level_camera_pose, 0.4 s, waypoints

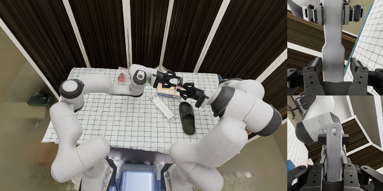R 244 826 601, -94 -13 31, 23 -91 35, 23. L 250 857 671, 97 19 -16, -23 91 -34, 49. Camera 1109, 2 84 54, 100 -3 0
R561706400406487531523409535023 L563714418597519484477591466049

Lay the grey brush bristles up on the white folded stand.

R561713399403500522508407535000 L549712419595525483470590468056
